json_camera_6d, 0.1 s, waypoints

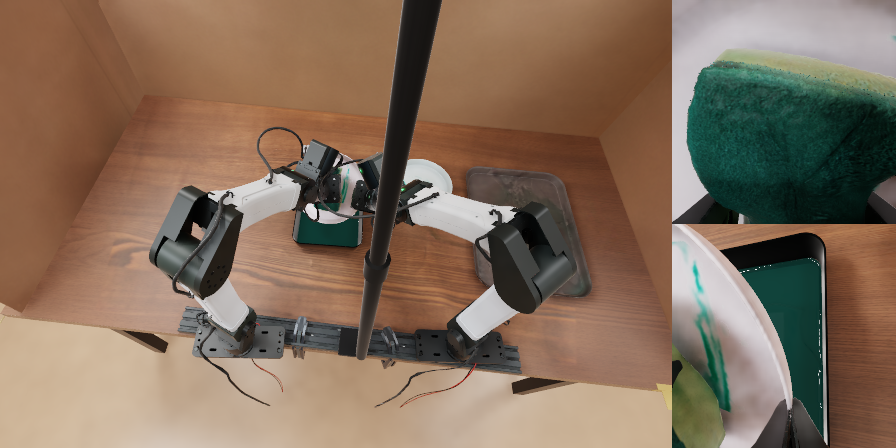R 71 -69 905, -22 -13 97, 95 21 25, 2. L -24 -89 919, 20 -8 98, 98 -1 -20, 49. Camera 870, 2 -52 -86
{"right": {"position": [0.071, -0.069, 0.905], "rotation": [0.236, -0.969, -0.078, 0.945, 0.210, 0.249], "gripper": 0.002}, "left": {"position": [-0.024, -0.089, 0.919], "rotation": [-0.022, -0.996, -0.081, 0.979, -0.005, -0.203], "gripper": 0.049}}

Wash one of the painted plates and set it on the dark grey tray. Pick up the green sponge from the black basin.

{"right": {"position": [0.070, -0.068, 0.904], "rotation": [0.234, -0.970, -0.065, 0.945, 0.212, 0.249], "gripper": 0.000}, "left": {"position": [-0.021, -0.084, 0.922], "rotation": [-0.102, -0.993, -0.053, 0.989, -0.095, -0.113], "gripper": 0.044}}
